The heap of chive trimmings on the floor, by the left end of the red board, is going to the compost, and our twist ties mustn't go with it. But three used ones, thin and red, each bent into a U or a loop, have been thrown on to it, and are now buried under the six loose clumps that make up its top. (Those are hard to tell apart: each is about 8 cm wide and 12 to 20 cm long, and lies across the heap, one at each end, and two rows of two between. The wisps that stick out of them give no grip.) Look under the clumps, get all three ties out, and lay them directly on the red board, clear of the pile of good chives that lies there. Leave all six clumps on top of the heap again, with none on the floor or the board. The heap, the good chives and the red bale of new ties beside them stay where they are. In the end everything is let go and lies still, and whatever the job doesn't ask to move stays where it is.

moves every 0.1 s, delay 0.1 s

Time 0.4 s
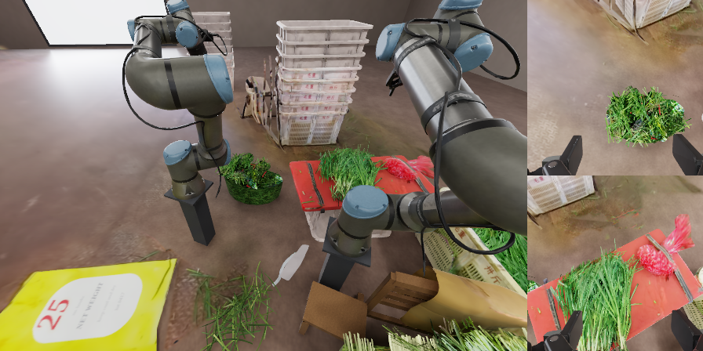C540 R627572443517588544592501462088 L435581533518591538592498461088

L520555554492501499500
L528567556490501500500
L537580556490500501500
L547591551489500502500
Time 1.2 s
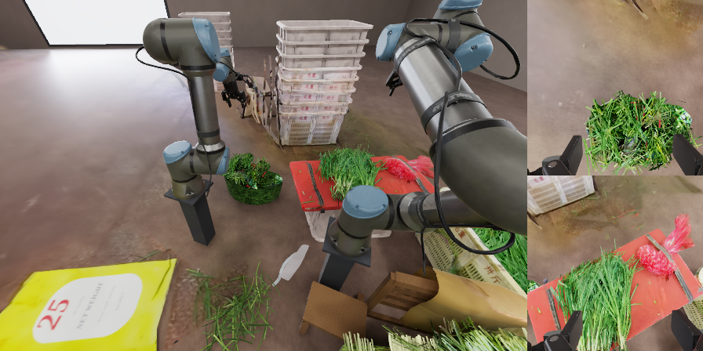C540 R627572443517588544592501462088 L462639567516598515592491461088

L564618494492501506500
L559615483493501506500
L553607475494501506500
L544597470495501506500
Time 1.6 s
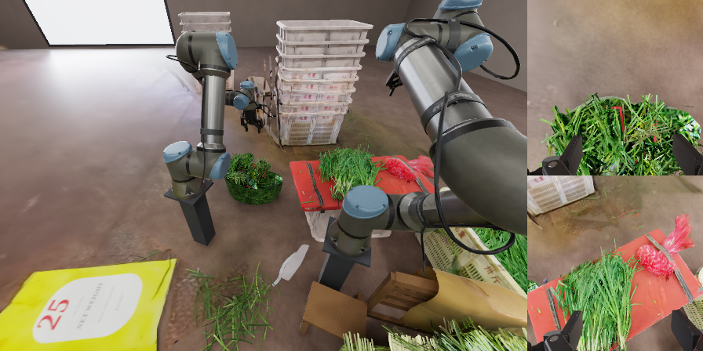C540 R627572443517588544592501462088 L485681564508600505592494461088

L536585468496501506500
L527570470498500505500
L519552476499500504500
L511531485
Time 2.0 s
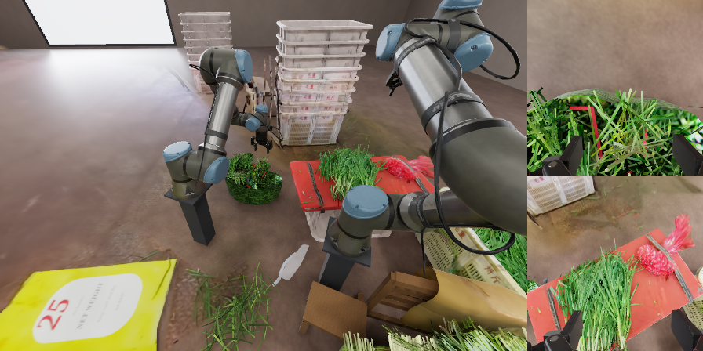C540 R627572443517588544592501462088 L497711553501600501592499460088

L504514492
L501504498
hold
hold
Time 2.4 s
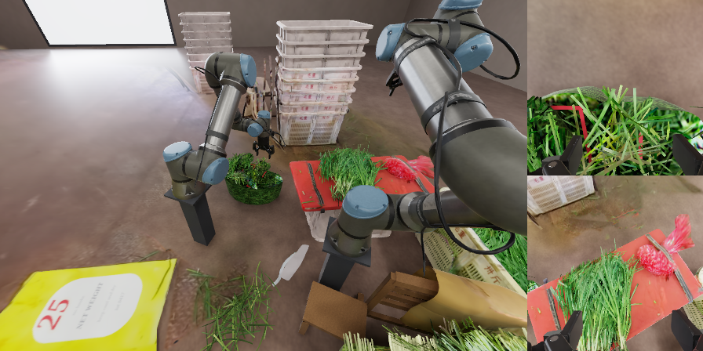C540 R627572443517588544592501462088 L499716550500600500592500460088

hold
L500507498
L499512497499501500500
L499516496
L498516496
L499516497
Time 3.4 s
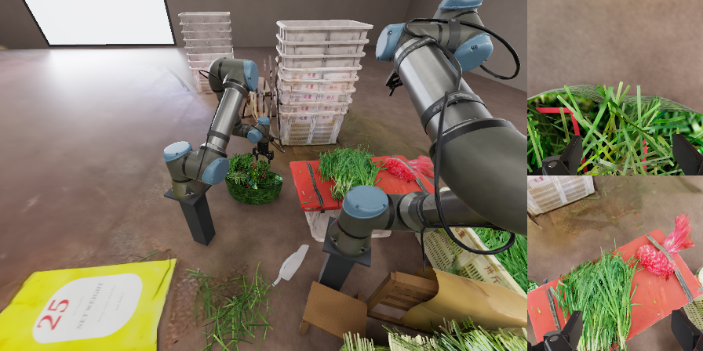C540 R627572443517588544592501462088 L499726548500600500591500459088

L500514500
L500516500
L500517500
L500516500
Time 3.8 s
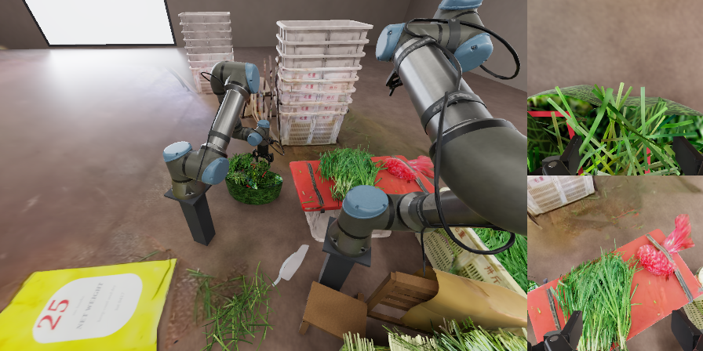C540 R627572443517588544592501462088 L498731548500600499591500459088

L500517501
L500516501
L500512500
L500507500
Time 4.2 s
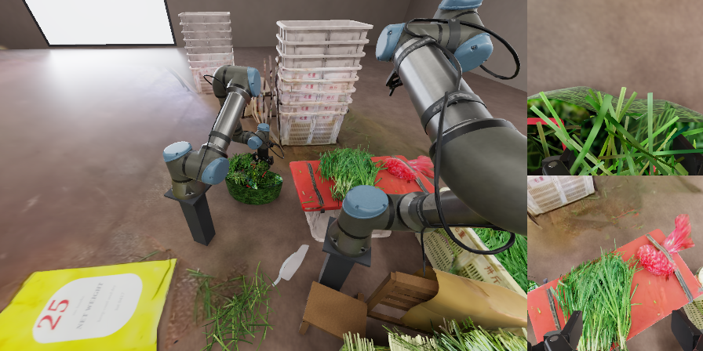C540 R627572443517588544592501462088 L498737548500600499591500459088

L500504500
L500503500
L500502501
L500501501500500501460
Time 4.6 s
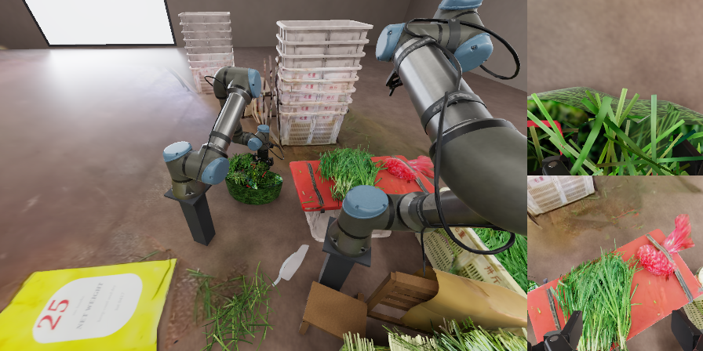C540 R627572443517588544592501462088 L498738548500600499591500459088

L500501501500500501460
L500500500500500500460
L500500499500500500460
L500500499499500500460
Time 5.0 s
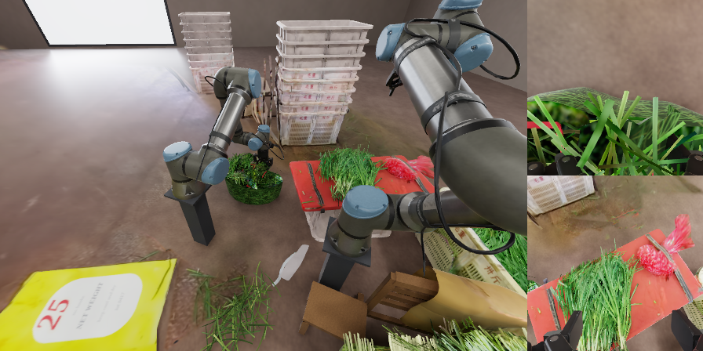C540 R627572443517588544592501462088 L498738548500600500591500460074

L500500499499500500460
L500500499499500500460
hold
hold
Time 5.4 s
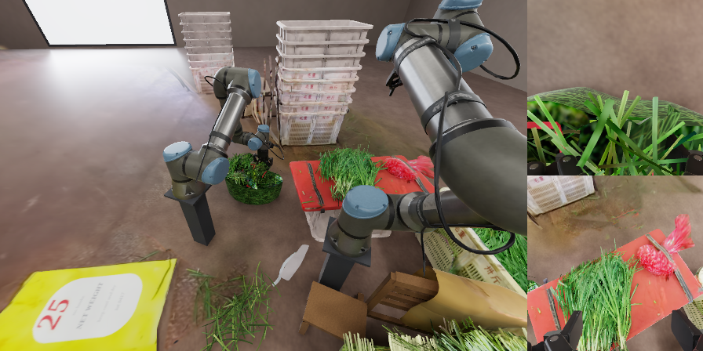C540 R627572443517588544592501462088 L498738548500600499591500460074

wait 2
L500487500
L500474500
L501455501
L501446501
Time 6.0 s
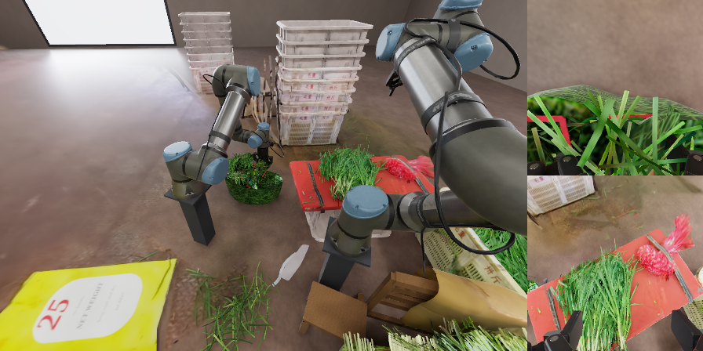C540 R627572443517588544592501462088 L498733548500600498591500460073

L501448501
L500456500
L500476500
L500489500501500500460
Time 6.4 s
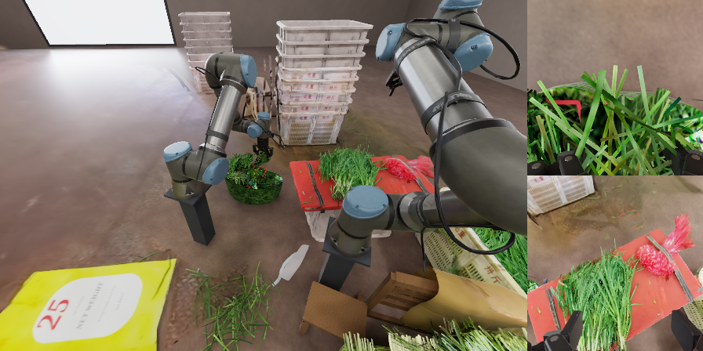C540 R627572443517588544592501462088 L498716548500600499591500459068

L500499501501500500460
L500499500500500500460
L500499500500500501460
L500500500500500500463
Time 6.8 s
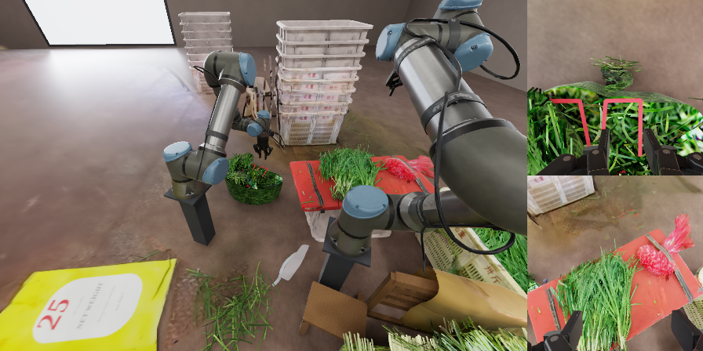C540 R627572443517588544592501462088 L498715548500600499591500459029

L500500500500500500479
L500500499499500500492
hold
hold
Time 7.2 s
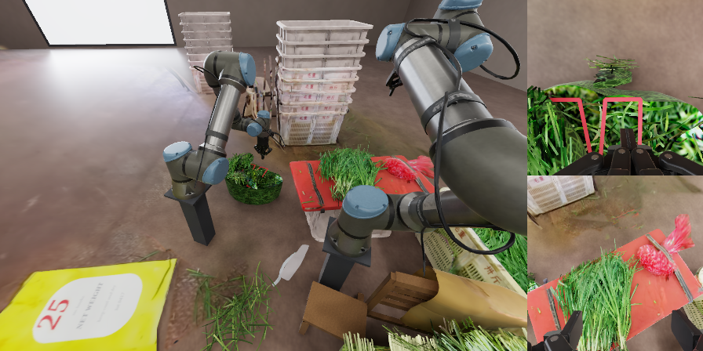C540 R627572443517588544592501462088 L498715548500600498591500460000

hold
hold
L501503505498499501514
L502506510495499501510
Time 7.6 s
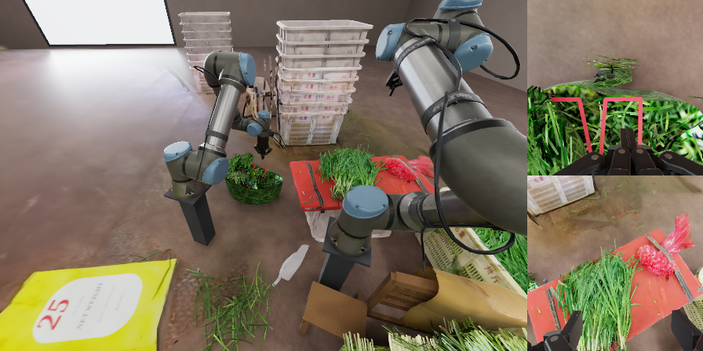C540 R627572443517588544592501462088 L498715548500600498591500460000

L502509514494498502510
L502510513493498502514
L502510512493498503516
L502511512493498503516
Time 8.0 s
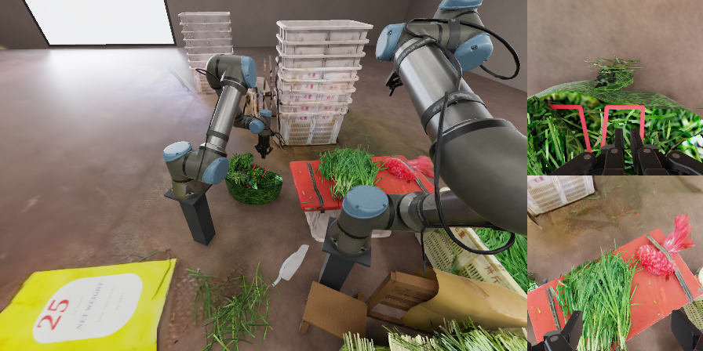C540 R627572443517588544592501462088 L499718552497600491592499461017

L501511512493498502500
L501511512493498502500
L501507508495498501500
L501508507495498502518
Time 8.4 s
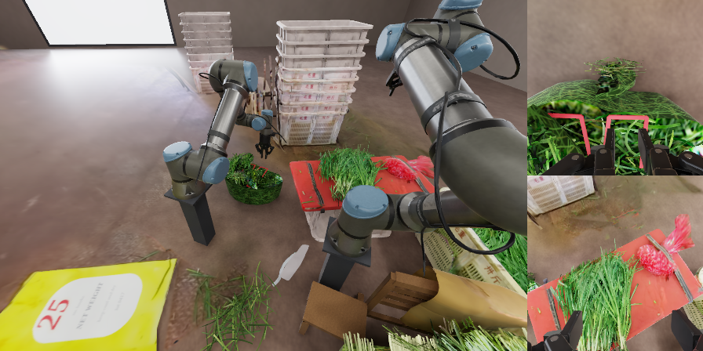C540 R627572443517588544592501462088 L500721557495598482593498464027

L500509507495498502518
L501512511493498503517
L501513510493498503500
L501513510493498502500
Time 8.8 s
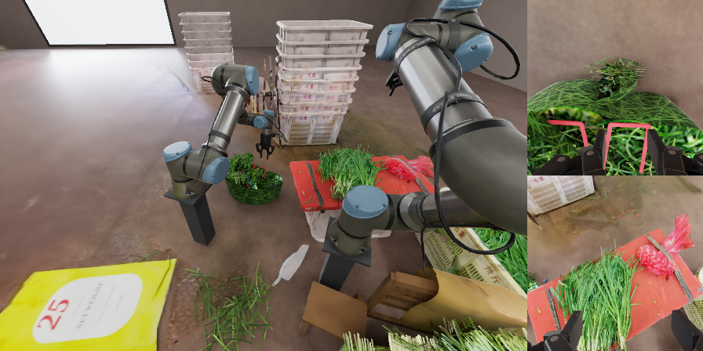C540 R627572443517588544592501462088 L501724560492597476594499466044

L501513509493498502517
L500514508492498502517
L501515508492498503516
L500515507493497503500
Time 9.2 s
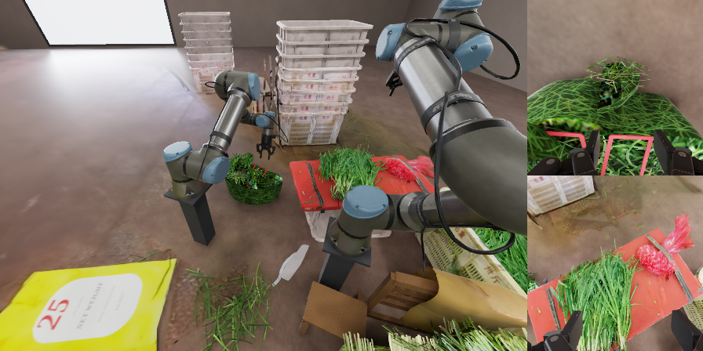C540 R627572443517588544592501462088 L501728564490594467595499468059

L500514508493497502500
L499514506494498502517
L500513505494499502517
L500512503495499502517
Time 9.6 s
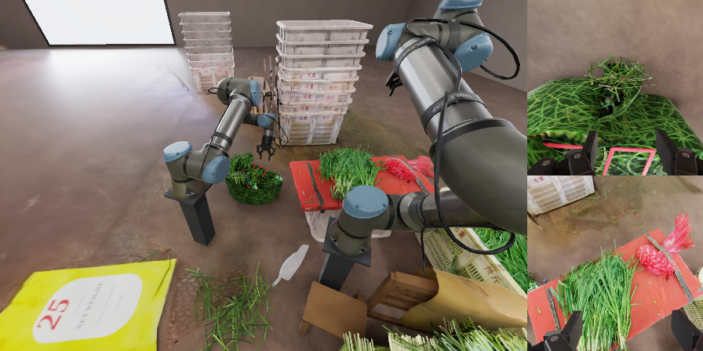C540 R627572443517588544592501462088 L501733566489590459596499471067

L500511503495498502500
L500510502496498501500
L499509503496499501500
L499508502497499501500
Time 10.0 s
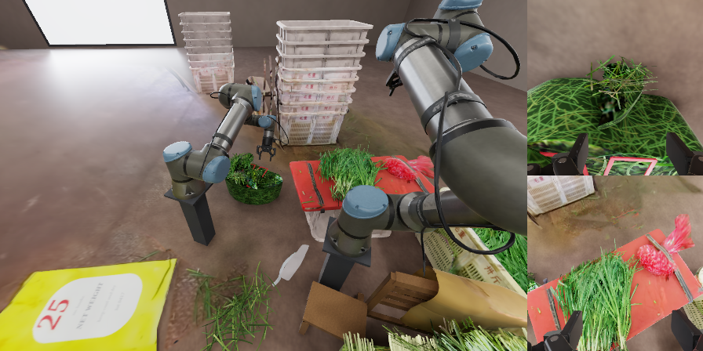C540 R627572443517588544592501462088 L502736568487588454596499473078

L499508502497499501500
L499507501497499501500
L500506501
L500505501498500501510
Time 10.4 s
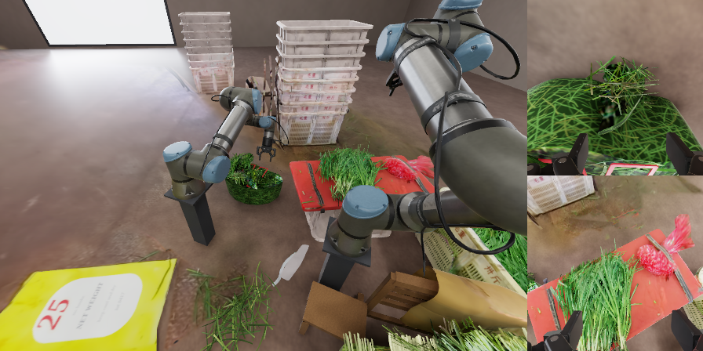C540 R627572443517588544592501462088 L502739568487586451596500473078

L499505500498499501510
L499505501498499501510
L499505500
L500505501498500500500
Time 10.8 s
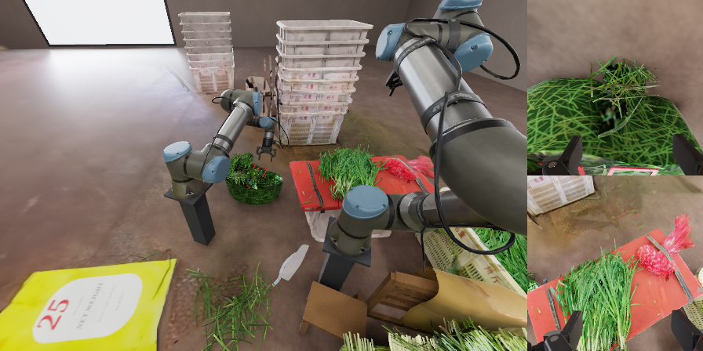C540 R627572443517588544592501462088 L502740569486585449597500474088

L499505500
L500504501498499500500
L499504500
L500504500498499501500
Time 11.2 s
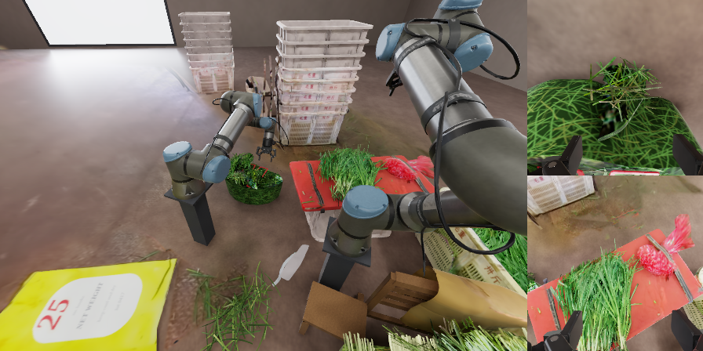C540 R627572443517588544592501462088 L502741569486584447597500474088

L499504500
L499504500
L499504500
L499504500499500501500
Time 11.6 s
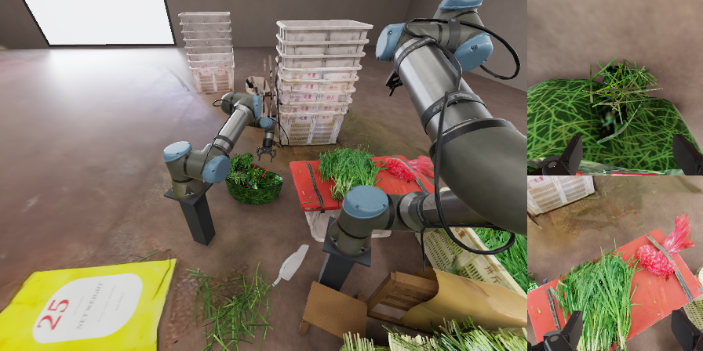C540 R627572443517588544592501462088 L502742570486583446597500475088

L499504501
L499504500498499501500
L500504500
L500503499
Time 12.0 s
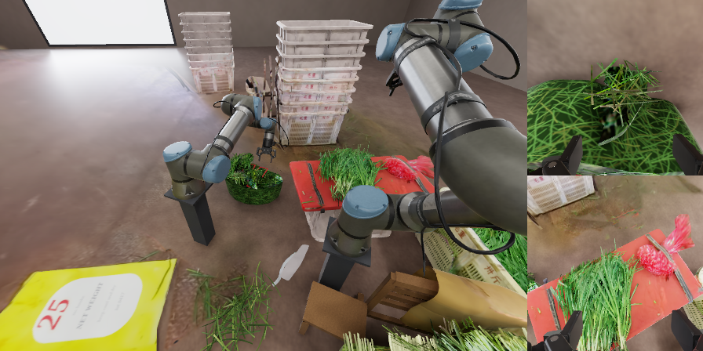C540 R627572443517588544592501462088 L502743570485582445597500475088

L499502499
hold
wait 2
L500507499499501500500
L501512498498502500500
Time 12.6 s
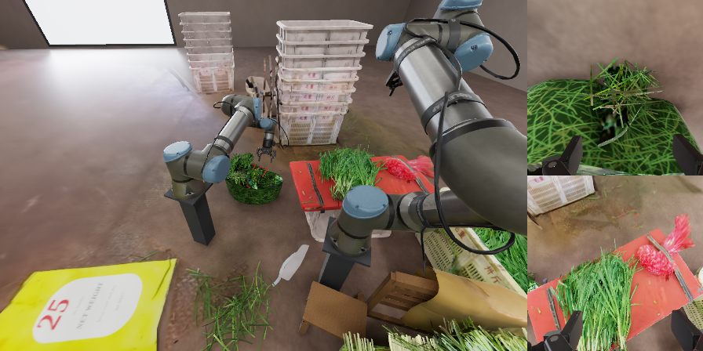C540 R627572443517588544592501462088 L502743570486582444597500476088

L501517498498503500500
L502517497498503501500
L502517498498503501500
L502516498498503501500
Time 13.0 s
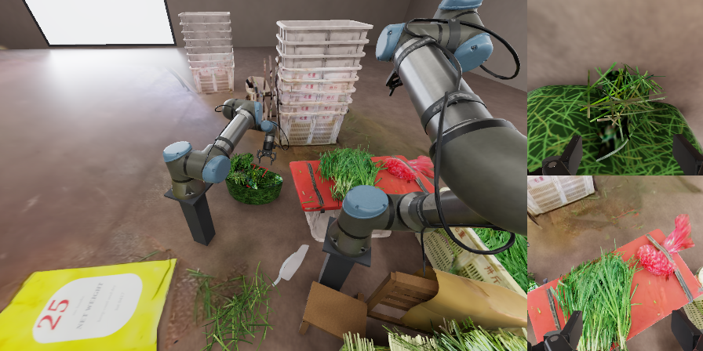C540 R627572443517588544592501462088 L502749569484581443596500473088

L501516498498503500500
L501517497498504500500
L502517497498504500500
L502517497498503501500
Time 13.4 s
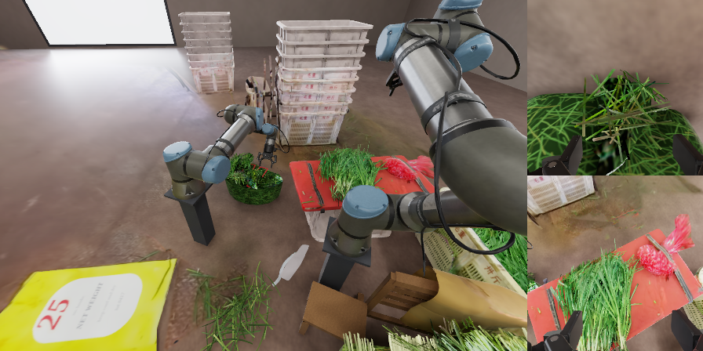C540 R627572443517588544592501462088 L502755569481579442595500469088

L501516497498503501500
L501517497498503501500
L501514497498503500500
L500513496498502500500
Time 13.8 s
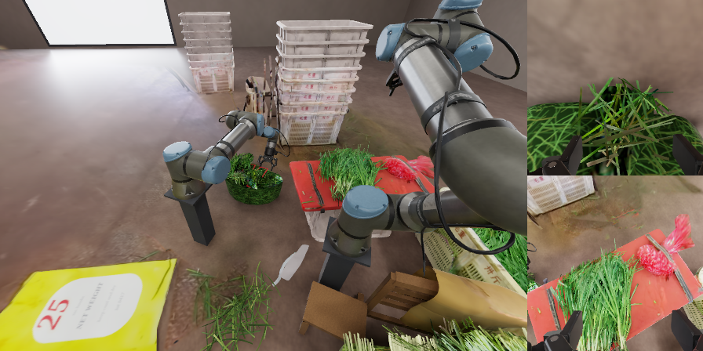C540 R627572443517588544592501462088 L503761568478577441594500465088

L499513494498502501500
L499515492497501501500
L499514492497501501500
L499511494
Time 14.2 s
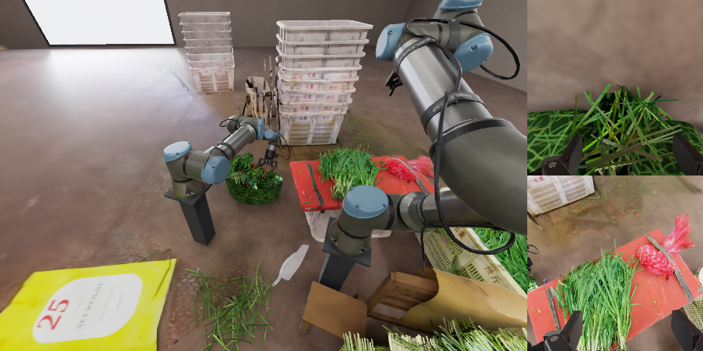C540 R627572443517588544592501462088 L503765566476576439593500464088

L498509494499501501500
L498508493499501501500
L498508492
L497508492498500500500
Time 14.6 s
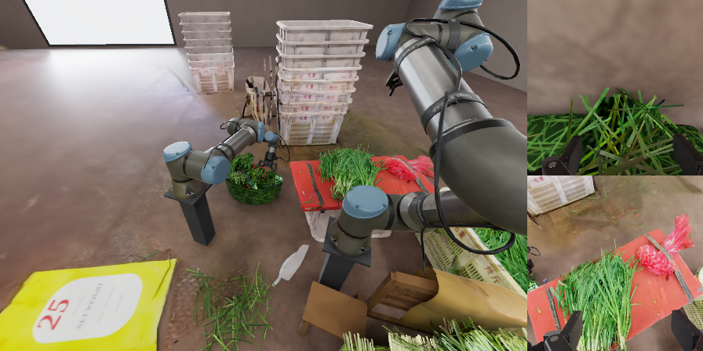C540 R627572443517588544592501462088 L502768564475574438593500463088

L498508493
L498506494498500500500
L498506495
L498505494498500501500
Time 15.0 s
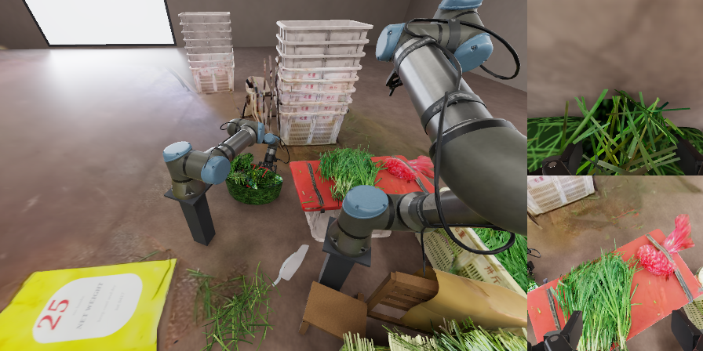C540 R627572443517588544592501462088 L501771561475573436593500464088

L499505496
L499504496
L499504496
L499503496
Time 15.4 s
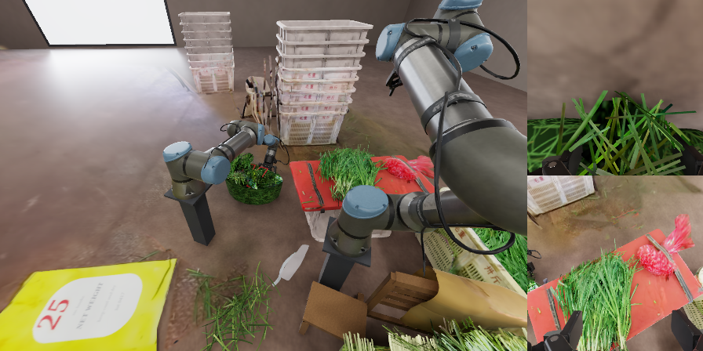C540 R627572443517588544592501462088 L501772560475572435593500464088

L499502497499501500500
L500501499
hold
L500503497
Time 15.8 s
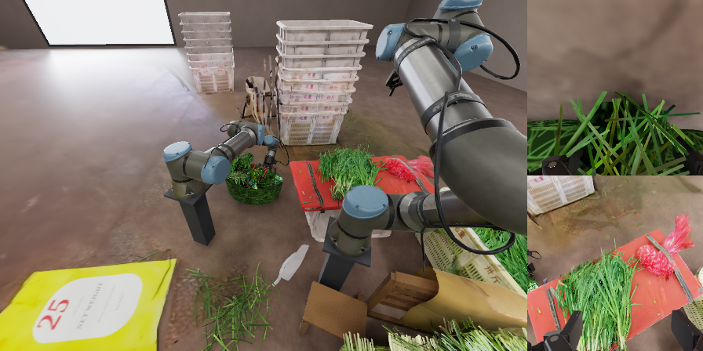C540 R627572443517588544592501462088 L500773559475572435593500463088

L499503497
L499503497499500501500
L499502498
L500501499
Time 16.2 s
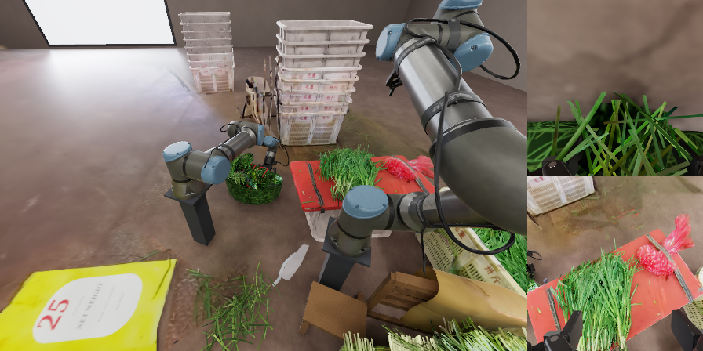C540 R627572443517588544592501462088 L500774558474571434593500463088

L499502497
L500502497
L500502498
L500501499
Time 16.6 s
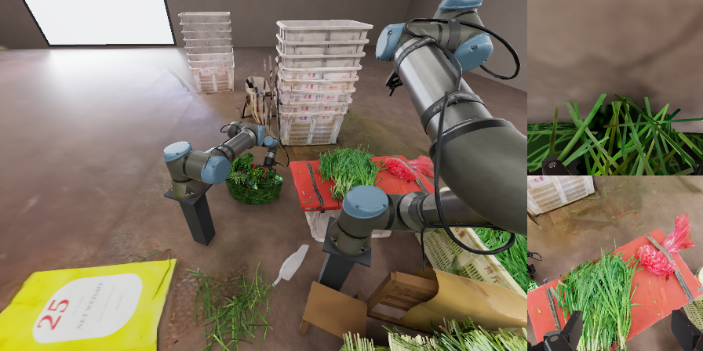C540 R627572443517588544592501462088 L499775557474571434593500463088

hold
hold
L501498501
L501498501
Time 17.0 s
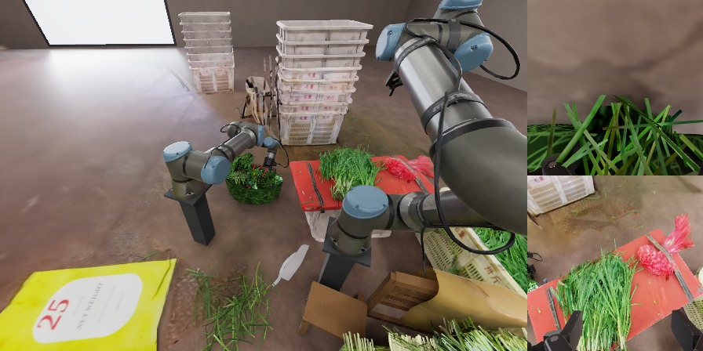C540 R627572443517588544592501462088 L499776557474571434593500463088

hold
hold
hold
L500500500499500500469
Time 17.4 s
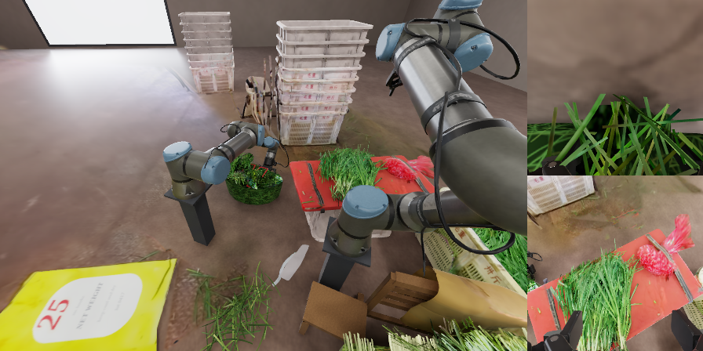C540 R627572443517588544592501462088 L500775557474571434593500463088

L500500500499500500469
L500500500499500500470
L498502498500500500483
L498502498500500500484
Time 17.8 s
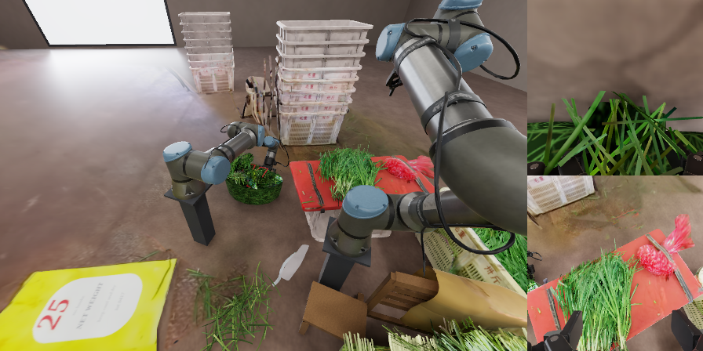C540 R627572443517588544592501462088 L500775557474571434593500463073

L498502498500500500485
L499502498499500501485
L499502498
L499502498
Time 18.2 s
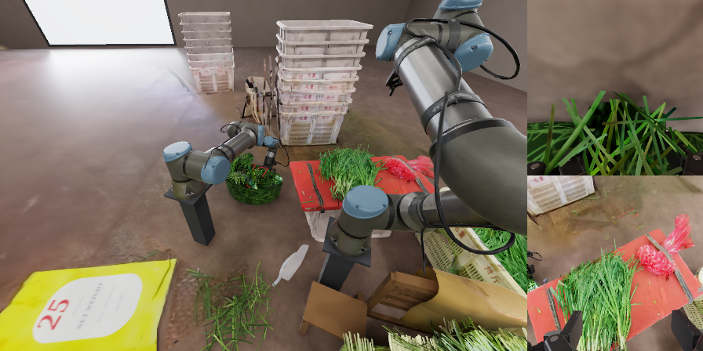C540 R627572443517588544592501462088 L500775557474571434593500463072

L499502498
L499502498
L500488502
L501474505
